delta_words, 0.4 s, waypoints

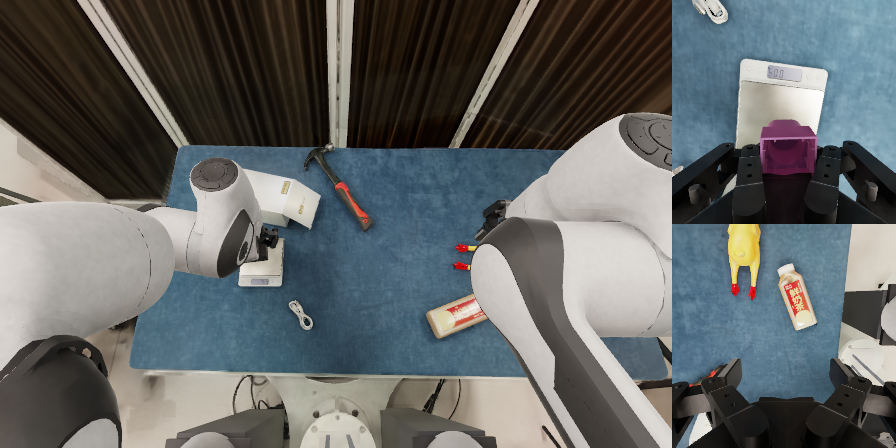R 248 548 172, -2 100 1, -1 1 -100, 85. L -176 788 284, -1 100 0, -99 -1 -13, 1. Camera 856, 1 92 40, 100 -1 0

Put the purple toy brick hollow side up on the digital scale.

L right 3 up 4 near 3 tipaway 0 close 1
